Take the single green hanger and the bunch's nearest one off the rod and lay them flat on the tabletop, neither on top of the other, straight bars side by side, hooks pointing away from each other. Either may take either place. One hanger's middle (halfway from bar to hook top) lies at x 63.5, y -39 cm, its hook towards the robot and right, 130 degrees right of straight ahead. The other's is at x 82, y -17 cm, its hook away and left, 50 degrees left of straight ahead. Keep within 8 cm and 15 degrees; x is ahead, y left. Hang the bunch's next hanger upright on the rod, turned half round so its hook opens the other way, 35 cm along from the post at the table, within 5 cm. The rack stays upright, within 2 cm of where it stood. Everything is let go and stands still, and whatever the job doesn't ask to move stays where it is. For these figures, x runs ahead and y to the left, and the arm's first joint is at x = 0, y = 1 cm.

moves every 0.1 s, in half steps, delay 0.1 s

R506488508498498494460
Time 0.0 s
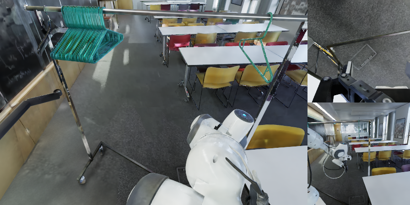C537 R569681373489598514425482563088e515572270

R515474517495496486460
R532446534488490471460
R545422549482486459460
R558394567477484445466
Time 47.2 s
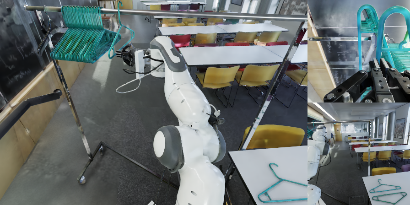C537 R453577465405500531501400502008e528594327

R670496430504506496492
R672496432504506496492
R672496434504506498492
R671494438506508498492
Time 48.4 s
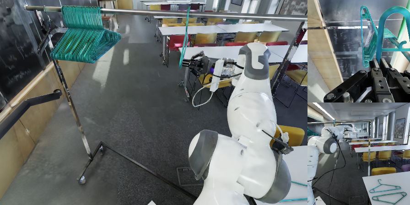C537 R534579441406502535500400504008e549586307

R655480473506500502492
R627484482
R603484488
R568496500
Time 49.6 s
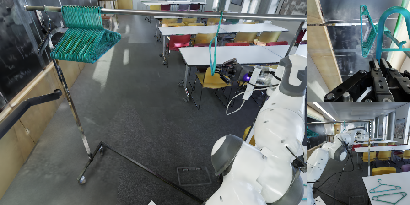C537 R569584433406499535502400502008e566599312

R497500512504502496492
R497500512504502496492
R497500510504502496492
R497498510
R498498506
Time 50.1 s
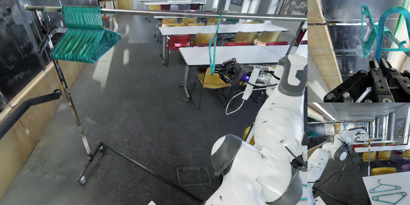C537 R568584434406500535501400501008e566600312

R502496504
R504496502
R504496500
R502496500
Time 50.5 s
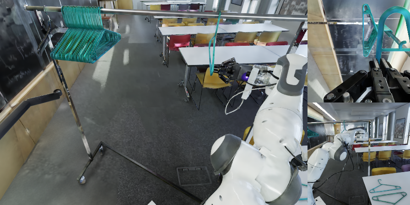C537 R568584435407500535500400501008e566600313

R500496500
R500496500
R500496500
R500496500500500502525
R500496500500500502525
R500496500500500502524
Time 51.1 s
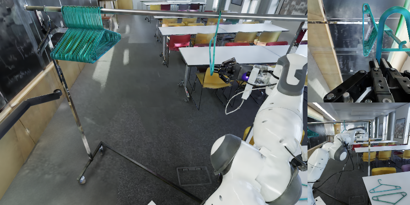C537 R568584435407501536500400501013e566600313

R500496500500500502515
R500496500500500502506
hold
hold
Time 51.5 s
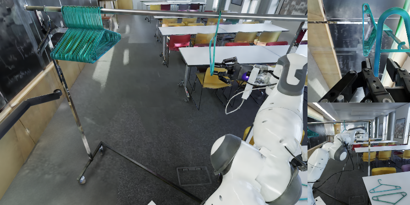C537 R568584435407500536500400501033e566600313

hold
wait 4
R519502491
R539502484
R555504481502500508500
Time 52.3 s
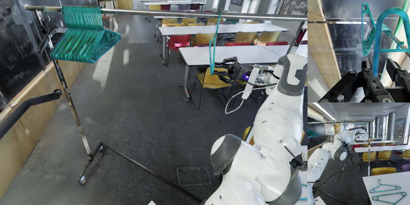C537 R569584435407500536500400500033e566600313

R565506480503498518500
R559512488508496540500
R550518497513494557500
R535528512518492571500
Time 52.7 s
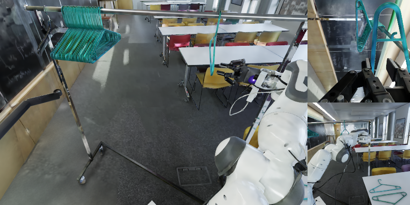C537 R578584435408489538510401497033e570604313

R523536521523492579500
R508540534525492581500
R498540542527494583500
R489536551529494582500
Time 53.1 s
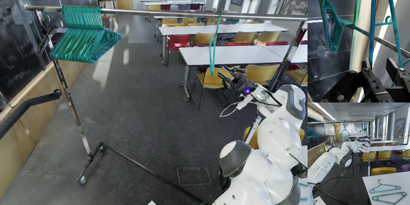C537 R582590440419452533548413489033e575613316

R481534559529496580500
R478526565529496580500
R478520565529496580500
R486510561529498580500
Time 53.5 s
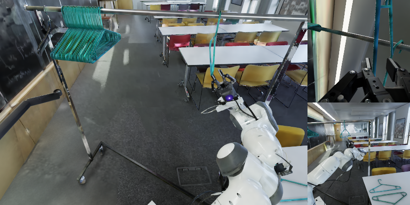C537 R579596450446419523579442482033e575625325

R493502558531500578500
R505494548530502570500
R512494537528504560500
R517494523523504547500
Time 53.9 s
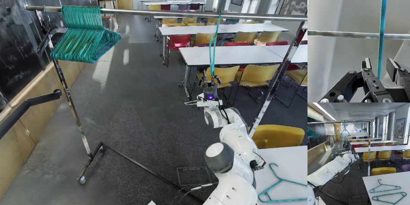C537 R574597460481403513596479479033e569638336

R523496513520506535500
R526494500515506521500
R526494492511506511500
R523494489508504506500
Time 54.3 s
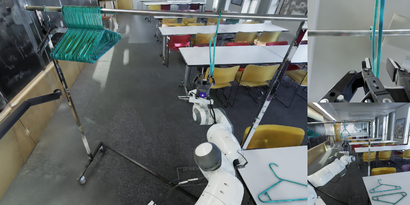C537 R574598465499400506597498478033e561647343

R521492487506502502500
R517492487
R513492489
R507496490
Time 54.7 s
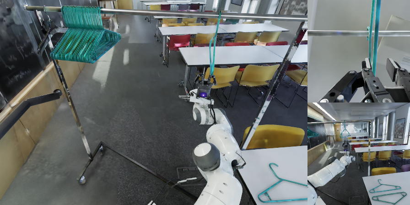C537 R576597464500400505597499476033e560648343

R504498492
R500502494
R500502496
R498502496
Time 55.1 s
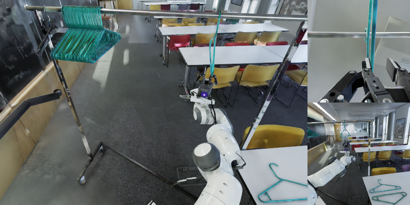C537 R577597463501400503597500476033e560648344

hold
R496500498
R496498500
R496480502
R496460504
R496444506498502500500
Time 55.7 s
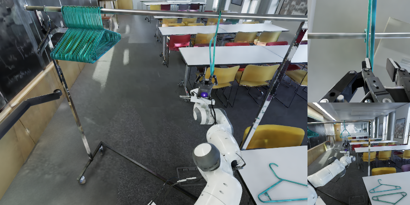C537 R577596463501400502597501477033e559648344

R495432510
R493432514494502496500
R495438516494502496500
R497446516494502498500
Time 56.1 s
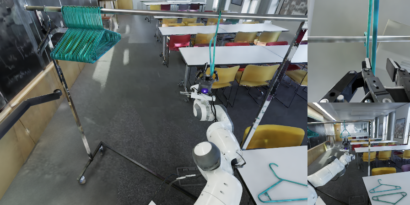C537 R577590462502400500597502477033e559646344

R499454516492502498500
R499468516492502500500
R501478514492502500500
R503486514494502500500
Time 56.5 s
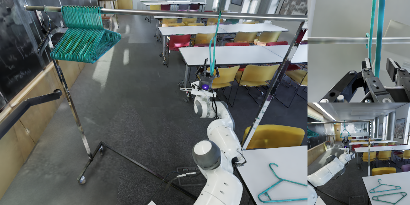C537 R576583462500400501597500476033e558644344

R503490514492502500500
R503490514492502500500
R503490514492502500500
R503490510
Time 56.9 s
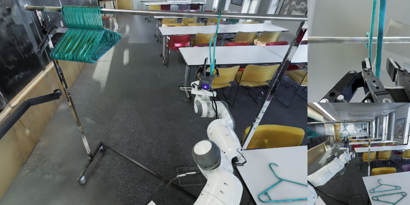C537 R576583463500400501597500476033e558643344

R500492506
R498496504
hold
R498504500
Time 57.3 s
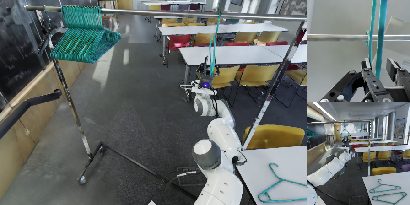C537 R577581464501400503597500476033e558642343

R498506500
hold
hold
R498498498502500500467
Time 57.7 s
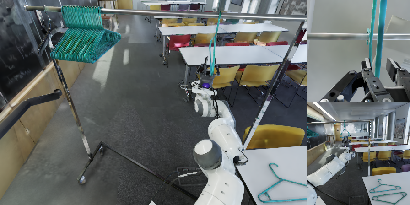C537 R577582464500400504597499476033e559642343

R498498496502500500467
R500498496502500500470
R500498496502500500479
R500500498502500500489
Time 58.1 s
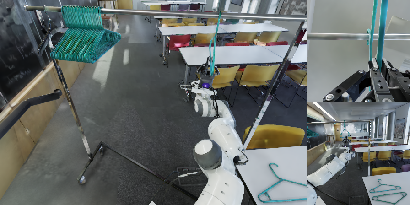C537 R576582464500400504597499476010e559641343

R500500498502500500493
R500500498502500502493
R500500498502500502493
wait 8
R502480498
R502458494
R499442482502500500493
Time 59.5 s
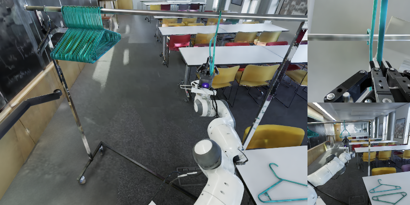C537 R576581464501400503597500476008e559641343

R494432470
R487450447504496496493
R482474425504494496493
R482508433502478494493
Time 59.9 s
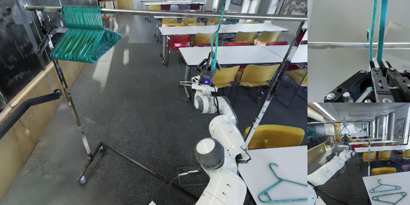C537 R576573459502400499597502476008e561637341

R481534447500464494493
R482562465498438492493
R483578477495418490493
R487584487496402492493
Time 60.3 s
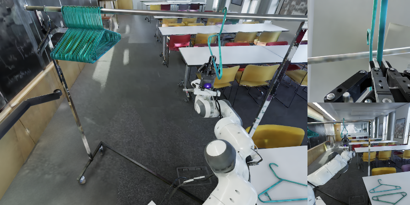C537 R575577453501400497600501492008e567634336

R494588492496394492493
R498570500496390496493
R500552508496388498493
R503534514494388500493
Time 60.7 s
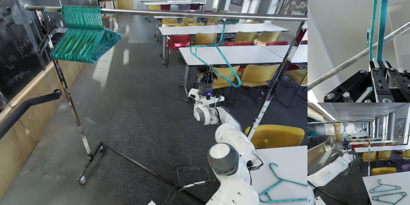C537 R574588453500400499594500535008e570638335

R503522518494388500493
R505516524492390500493
R508516530490390501493
R508516532490392501493
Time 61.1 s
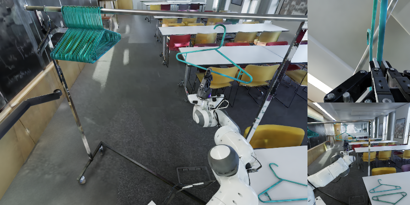C537 R574594455502400502557503582008e570642335

R510516533490392501493
R510508533490392505493
R508498534488392509493
R506486534489390513493
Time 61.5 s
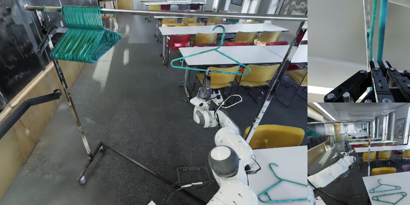C537 R576597459502400507508507599008e570644336

R504476532489390515493
R506470532487390515493
R508470530487392517493
R510462525487392517493
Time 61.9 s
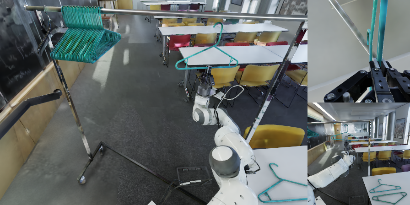C537 R576594464505401513456509589008e570643336

R507454522487394517493
R503426514489404517493
R496402506491414515493
R490392501494428508493
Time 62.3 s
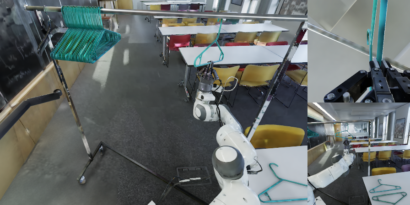C537 R578587467508402519419504558008e571641334

R488394497496440506493
R485424485506456498493
R486454475518468493493
R490492475523480491493
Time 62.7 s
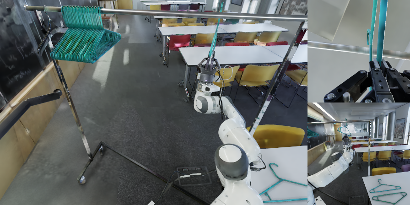C537 R577573465508402518407499536008e571636333

R492518474529486488493
R495540488523492489493
R498554498517494491493
R500558504512494491493
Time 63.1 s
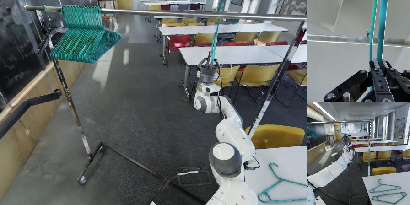C537 R575573461505400507405497530008e567639337

R502552506510494491493
R502534504505496490493
R500518502503496490493
R498506498503496490493
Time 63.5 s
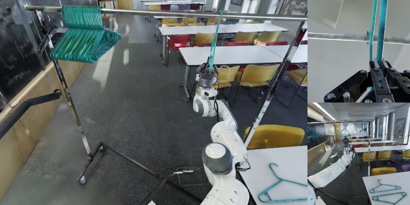C537 R576581462505400503404496529008e563645341

R498500498501496490493
R496500498501496490493
R496502498502494492493
R496504500500496494493
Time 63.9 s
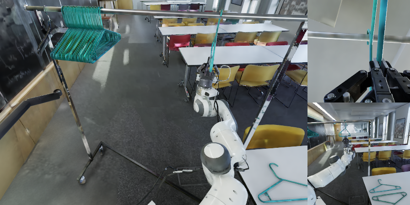C537 R576580462503400502404498529008e562645342

R498504500
R498504502
hold
hold
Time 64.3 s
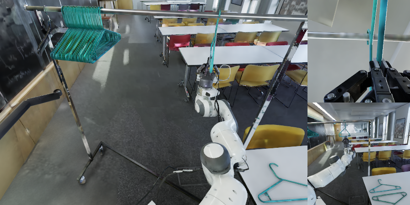C537 R576581462501400502404500528008e562646342

hold
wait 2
R500498500500500500540
R500498500500500500540
R500498500500500500540
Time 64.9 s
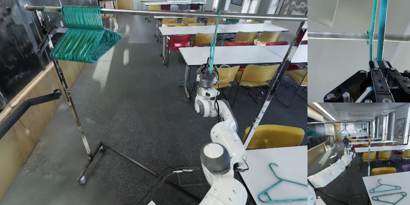C537 R576581462501400502404500527013e562646342

R500498500500500500540
R500498500500500500540
R500498500500500500540
R500498500500500500540
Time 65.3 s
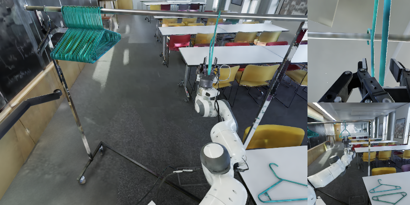C537 R576581462501400502404500528049e562646342

R500500500500500500535
R500500500500500500526
R500500500500500500517
R500500500500500500508
